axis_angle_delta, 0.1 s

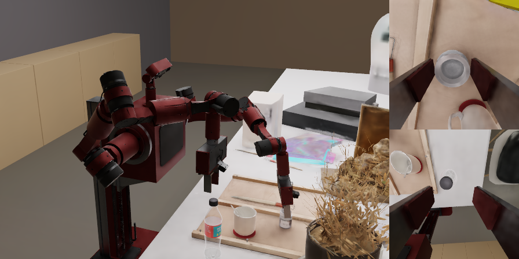R 407 -319 307, -1 -1 -100, -5 -100 1, 55. L 613 4 73, 13 4 -99, 28 -96 0, 51. Base. Head 1 47. Camera 815 -1522 962, -34 88 -34, 93 36 0

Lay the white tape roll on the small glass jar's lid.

right position: 0.0 0.0 0.0; rotation: -0.97 -0.09 0.23 0.1; gripper: 5.4
left position: 0.0 0.0 0.0; gripper: 7.0
head: 0.0 -0.1
